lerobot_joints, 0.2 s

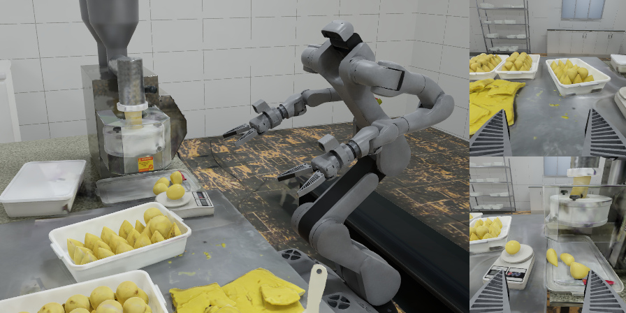R joints -128 4 8 -164 6 -17 6, 343 -257 212, 93 0 -37, 0 -100 -1, 119. L joints 127 -5 -8 -162 -6 16 -6, 349 265 212, 94 1 -35, 2 -100 1, 119. Base. Camera 1106 1582 865, -37 -86 -34, -92 39 0
{"right_j1.pos": -128.4, "right_j2.pos": 3.8, "right_j3.pos": 7.9, "right_j4.pos": -163.7, "right_j5.pos": 5.6, "right_j6.pos": -16.9, "right_j7.pos": 6.0, "right_grip.pos": 99, "left_j1.pos": 126.7, "left_j2.pos": -4.5, "left_j3.pos": -8.4, "left_j4.pos": -162.5, "left_j5.pos": -5.9, "left_j6.pos": 16.4, "left_j7.pos": -6.1, "left_grip.pos": 99, "forward.pos": 0.0, "left.pos": 0.0, "turn_left.pos": 0.0}

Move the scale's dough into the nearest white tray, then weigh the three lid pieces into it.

{"right_j1.pos": -128.4, "right_j2.pos": 3.8, "right_j3.pos": 7.9, "right_j4.pos": -163.7, "right_j5.pos": 5.6, "right_j6.pos": -16.9, "right_j7.pos": 6.0, "right_grip.pos": 99, "left_j1.pos": 126.7, "left_j2.pos": -4.5, "left_j3.pos": -8.4, "left_j4.pos": -162.5, "left_j5.pos": -5.9, "left_j6.pos": 16.3, "left_j7.pos": -6.1, "left_grip.pos": 99, "forward.pos": 8.8, "left.pos": 4.8, "turn_left.pos": 0.4}
